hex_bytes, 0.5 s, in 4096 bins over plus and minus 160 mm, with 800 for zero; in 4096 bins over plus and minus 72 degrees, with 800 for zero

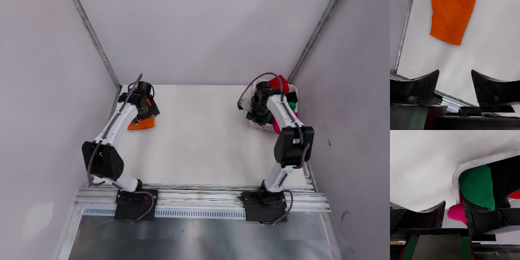R 338 818 560, 2 97 24, 41 -23 88, 49. L -258 767 545, -22 85 48, 89 -2 46, 84. Camera 970, -1 85 52, 100 2 0

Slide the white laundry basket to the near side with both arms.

7F47FB80C8117F67DB68C800800800800800800000
